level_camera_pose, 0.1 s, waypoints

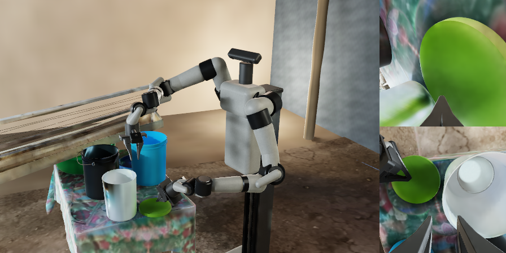R -217 662 1460, 6 98 -20, -96 0 -28, 24. L -128 864 1477, -62 68 39, 58 73 -36, 0. Base. Camera 912, 0 34 94, 100 0 0
R446665615506598480404500472024 L468716619438568539558573464000 B500500500

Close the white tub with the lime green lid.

R445666615505598479405498470025
